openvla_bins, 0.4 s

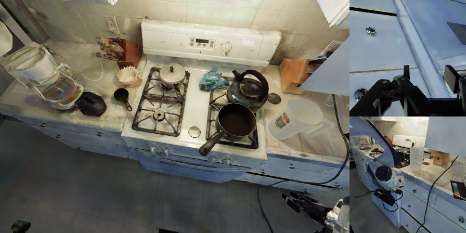R 557 386 794, -33 -10 94, -94 1 -33, 53. Camera 804, 0 -47 -89

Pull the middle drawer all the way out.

147 144 158 127 131 153 168
